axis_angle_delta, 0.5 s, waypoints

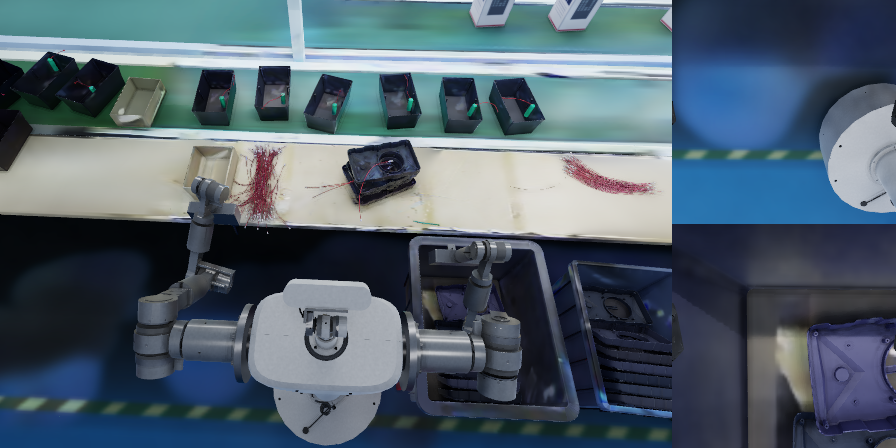R 393 -419 9, 27 3 -96, 2 -100 -3, 94. L 482 429 25, 0 0 -100, -1 -100 0, 94. Camera -149 -14 1324, 46 1 -89, 4 -100 1

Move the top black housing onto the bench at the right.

right position: 5.5 -3.2 7.1; rotation: -0.48 -0.70 0.52 11.1
left position: 0.0 -0.1 0.0
